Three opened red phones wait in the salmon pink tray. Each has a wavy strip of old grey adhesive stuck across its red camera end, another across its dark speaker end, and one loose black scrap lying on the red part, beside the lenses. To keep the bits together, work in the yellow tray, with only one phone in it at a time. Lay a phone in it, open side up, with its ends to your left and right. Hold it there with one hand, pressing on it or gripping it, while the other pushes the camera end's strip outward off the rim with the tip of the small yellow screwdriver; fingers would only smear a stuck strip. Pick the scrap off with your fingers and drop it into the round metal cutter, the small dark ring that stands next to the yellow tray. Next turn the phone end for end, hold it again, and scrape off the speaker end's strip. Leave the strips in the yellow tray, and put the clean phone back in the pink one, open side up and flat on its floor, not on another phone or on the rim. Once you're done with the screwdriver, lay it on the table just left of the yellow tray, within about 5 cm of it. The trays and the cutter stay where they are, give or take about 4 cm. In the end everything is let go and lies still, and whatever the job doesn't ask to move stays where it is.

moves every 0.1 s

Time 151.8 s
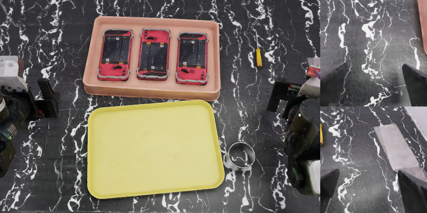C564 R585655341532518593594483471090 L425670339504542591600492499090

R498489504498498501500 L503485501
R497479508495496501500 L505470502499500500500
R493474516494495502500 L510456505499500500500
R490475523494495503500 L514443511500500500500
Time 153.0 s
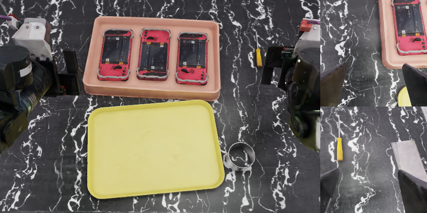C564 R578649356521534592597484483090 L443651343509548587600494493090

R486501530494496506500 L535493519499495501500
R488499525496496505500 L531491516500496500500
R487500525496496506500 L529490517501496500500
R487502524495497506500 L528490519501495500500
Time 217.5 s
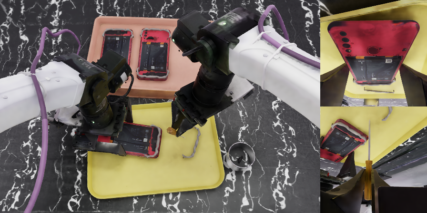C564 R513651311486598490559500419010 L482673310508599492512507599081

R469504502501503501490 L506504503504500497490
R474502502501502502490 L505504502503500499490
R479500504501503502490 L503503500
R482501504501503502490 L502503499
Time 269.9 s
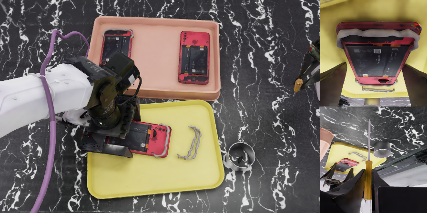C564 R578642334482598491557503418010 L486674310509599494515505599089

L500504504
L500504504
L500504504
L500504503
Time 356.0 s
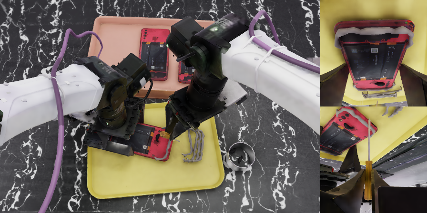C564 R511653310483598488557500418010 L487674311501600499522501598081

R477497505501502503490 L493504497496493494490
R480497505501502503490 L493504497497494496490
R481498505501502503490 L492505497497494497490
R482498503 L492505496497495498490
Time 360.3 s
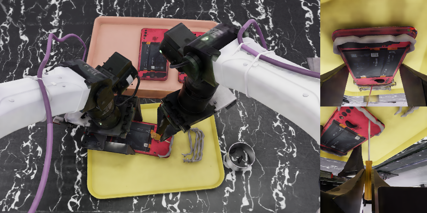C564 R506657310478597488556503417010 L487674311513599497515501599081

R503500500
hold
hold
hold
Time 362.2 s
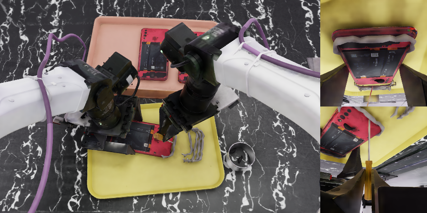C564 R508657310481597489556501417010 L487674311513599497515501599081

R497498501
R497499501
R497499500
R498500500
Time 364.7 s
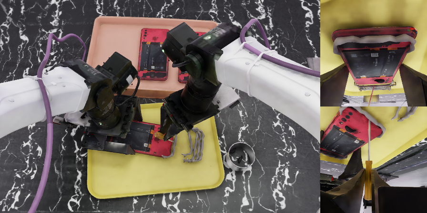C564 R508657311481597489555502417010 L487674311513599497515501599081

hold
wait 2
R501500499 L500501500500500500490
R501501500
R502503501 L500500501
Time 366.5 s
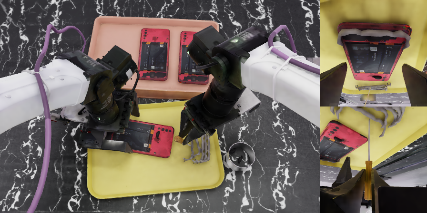C564 R519657309480597489556502417010 L486669313510599495512504599089

R529473514502499499490 L506462499501516500500
R536479516 L503472493500519500500
R541485515 L503480492500530500500
R541489514500497497490 L504483494500540498500
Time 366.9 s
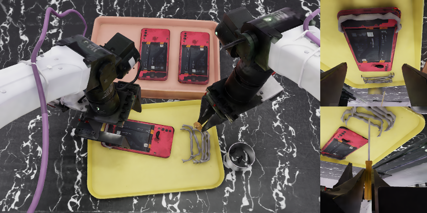C564 R529651314479597490553503416010 L486664313507600493526506596089

R543489515501497497490 L505484497501549497500
R533491512501497497490 L505485497501542496500
R533492512501496497490 L505484495502544496500
R535492513501496497490 L505484494502547496500
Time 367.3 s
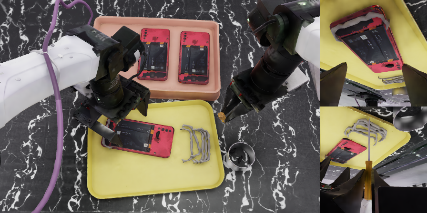C564 R540648318480597491553503415010 L485665312503599489558507581089

R540492516501496497490 L506483496502552495500
R534495514500497497490 L506484497502544495500
R536497514499497496490 L506485496502546496500
R536499513498496496490 L505485494501548496500
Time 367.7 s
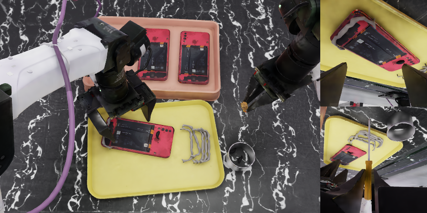C564 R550645323480598495553506415010 L484665313501599487581507559089

R541499516498496496490 L506484496502554496500
R535500513498497496490 L507485495502545496500
R536500513498497496490 L510485495505536496491
R536500513497496497490 L513485496508527497491
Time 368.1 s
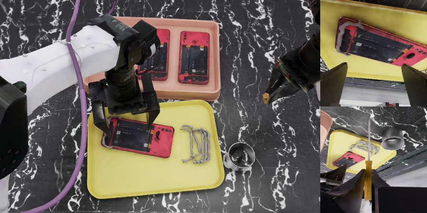C564 R562643327482598495553506416010 L483665312496599487597507523085

R541498516498496497490 L518485499511522497493
R535500513498497497490 L519485501511518496500
R533501510497497497490 L524486504515519495487
R528501508496497497490 L527486507519520494487
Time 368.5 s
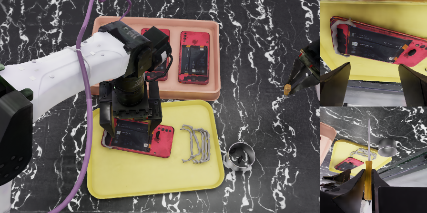C564 R573642332483598497554506416010 L484666311492599493599509509074

R520501508497497498490 L525485507517518494491
R513504505497497498490 L528484506519520493488
R508505500496498498490 L529480508521521491488
R504504500496498498490 L526479508520518491491
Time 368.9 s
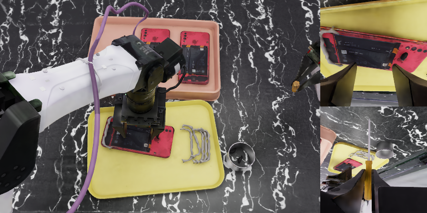C564 R576641333483599496555506417010 L488669311491599505600509496058

R504504502497499498490 L528476508520518490487
R503504503497499498490 L529475510520517489488
R503505503498500498490 L528476510519517489491
R502504501 L526475508517516490500
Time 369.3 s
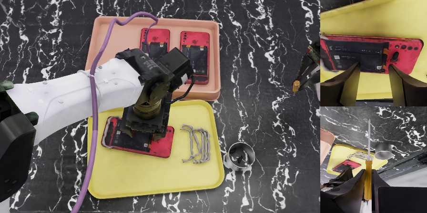C564 R577642333485599494556504417010 L491670311494599516599508486046

L527474509517515490490
L527474509516515489490
L527474508517515489493
L526474507515514489500
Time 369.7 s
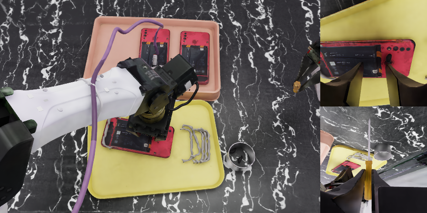C564 R578643333485599494556503417010 L493671312498597524597507478037

L524472507513512490500
L523471507511510490500
L520471506510508491500
L519472505509507491500
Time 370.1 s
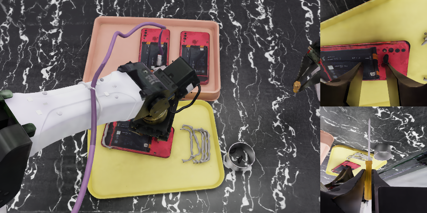C564 R578643333485599494556503417010 L494671313500596527597507475037

L518472504508507492500
L518472504508507492500
L516474503507506492500
L512479504506504494500
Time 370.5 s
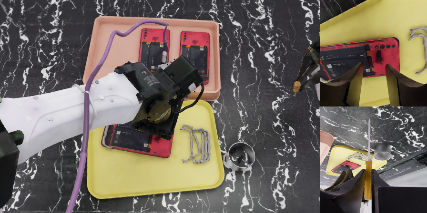C564 R578643333485599494556503417010 L497666313506595532596503471037

L507488504503502496500
L503497502
L501502501
L501502500
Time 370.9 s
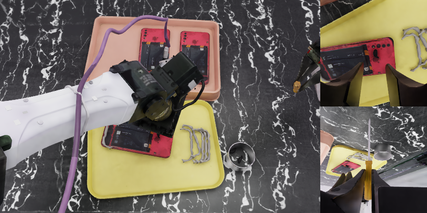C564 R578643333485599494556503417010 L499664314509594534595502469037

L501502500
L501502500
L501502500
L501502500
L500502500
L500503499
L499504498
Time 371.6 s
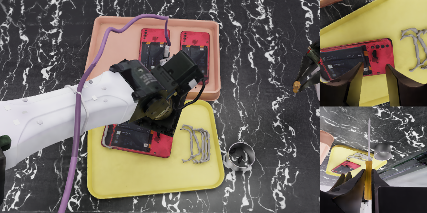C564 R578643333485599494556503417010 L499663314510593534595501469037

L499504498
L499503498
L499502499
L500501498
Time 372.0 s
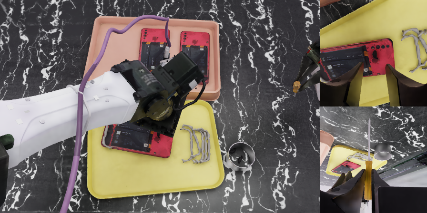C564 R578643333485599494555503417010 L499664314509594534595502469037

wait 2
L500506501500494500493
L500511502500487500493
L501515503500486500491
L500515504501488500495
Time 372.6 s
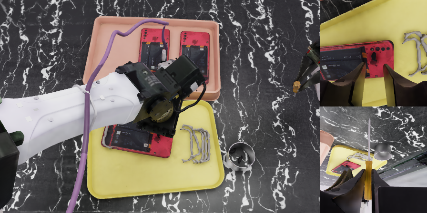C564 R578643333485599494555503417010 L499667313506595532597501476028

L500511505502491500500
L501509506503492500500
L500509506504493500500
L500511505504495501500
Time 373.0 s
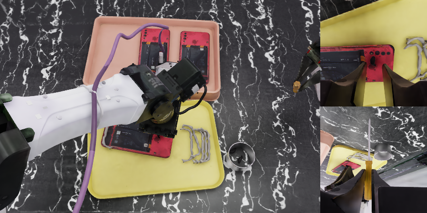C564 R578643333485599494555503417010 L500670314505595531598501482027

L499511505504496501500
L498510504503498501500
L497509502503498502500
L496508501503498502500
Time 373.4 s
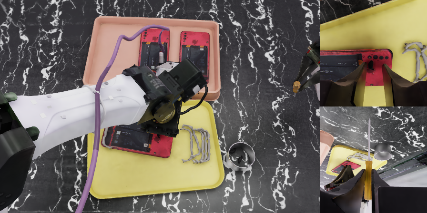C564 R578643333485599494555503417010 L501671315505594533599500484027

L495507501503498502500
L495506501502499502500
L495506501502499502500
L496504501
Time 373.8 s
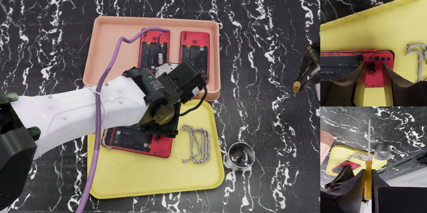C564 R578643333485599493555503417010 L500672315504594533599501484027

L497503501
L497503501
L497503501
L498502500
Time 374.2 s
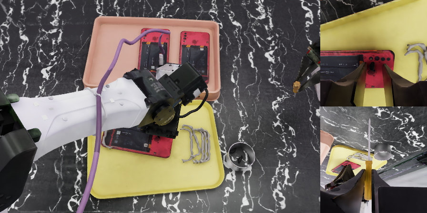C564 R578643333485599493555503417010 L500672315504594535599502484027

L498502500
L498502500
L498502500
L498502500
L498502500
L498503500
L498502500500499500474
L498502500500499500474
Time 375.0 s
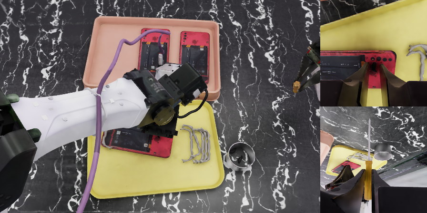C564 R578643333485599493555503417010 L499672315502593536599504485012

L500502500499500499483
L503502498498500498494
L503502497498500498494
L503502497498500498494
L505488497
L507473497
L520459493498504498494
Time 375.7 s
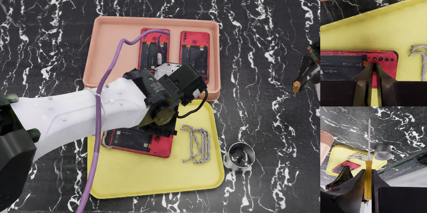C564 R578643333485599493555503417010 L499670315501593536599504486007

L533445490498508498494
L544451485498512498494
L543469479497515501494
L537488475494516504494
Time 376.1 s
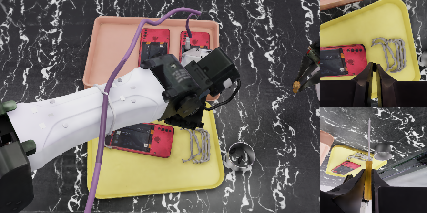C564 R578643333485599493555503417010 L514657314510591539597499477007

L524496479494513506494
L527492481495514504494
L531486482496516502494
L539482481497518501494
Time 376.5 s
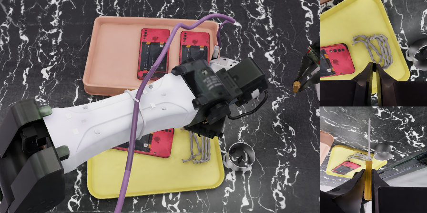C564 R578643333485599493555503417010 L524657310511592537594502467007

L532485482496516501494
L530492480497516501494
L526496481498516502494
L528497482499516501494
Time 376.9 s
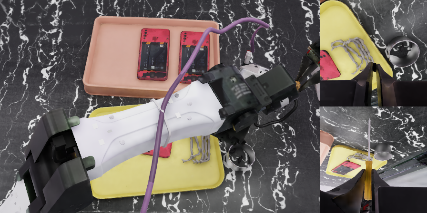C564 R578643333485599493555503417010 L535656307516592536589502455007

L528496483500515500494
L520495485500513500494
L515495487500511500494
L512494491500510499494
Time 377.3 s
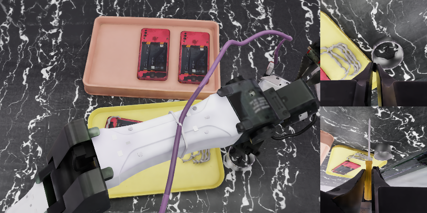C564 R578643333485599493555503417010 L541658304519591536585503447007

L512495493501509498494
L512495493501509498494
L514495493501508497494
L514497494501508497494
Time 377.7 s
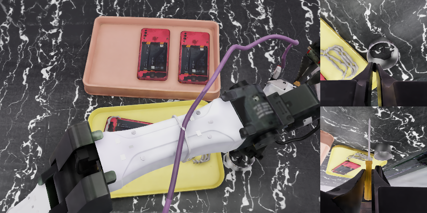C564 R578643333485599493555503417010 L543658303521591536583503444007

L514498495501507497494
L513498495501507497494
L510497496501506498494
L508496497500505498494
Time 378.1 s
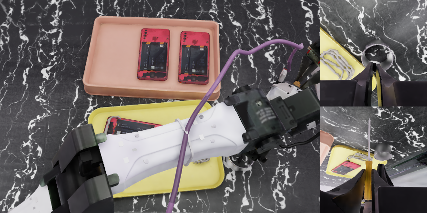C564 R578643333485599493555503417010 L546659302524590537581502442007

L505496497500505499494
L504496498500504499494
L504496498500504499494
L504496498500504499494
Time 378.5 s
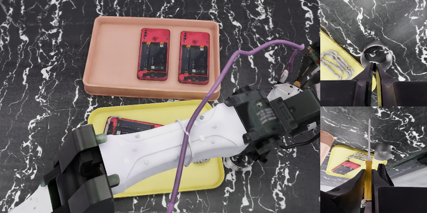C564 R578643333485599493555503417010 L546659302525590537581502441007

L503496497500504499494
L503496497499503499494
L503496497
L503497498
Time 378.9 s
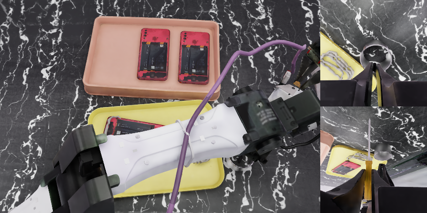C564 R578643333485599493555503417010 L546659302525590536579502439007

L502496499
L501497499
hold
hold
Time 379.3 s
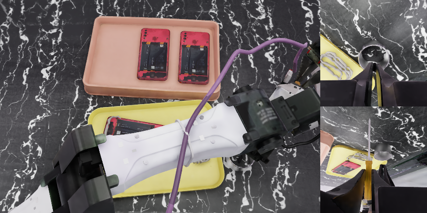C564 R578643333485599493555503417010 L547658302527590535579501438007

hold
L499507500
L499514500
L499522499
L498529499
L500527500
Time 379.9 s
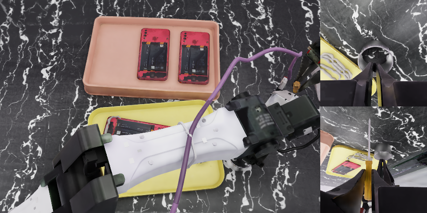C564 R578643333485599493555503417010 L546663301524591534578502438007

L503520501
L506508502502499496494
L505503502502499497494
L504498502502499497494
